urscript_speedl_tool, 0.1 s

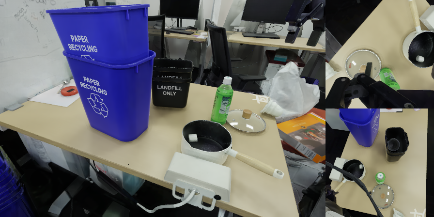R 365 102 485, -11 99 -11, -92 -14 -36, 88. Camera 468, 1 54 84, 100 -2 0

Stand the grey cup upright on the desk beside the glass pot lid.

speedl(in_tool([-0.059, 0.016, 0.015, -0.10, -0.06, 0.16]), a=5)
rq_move(116)
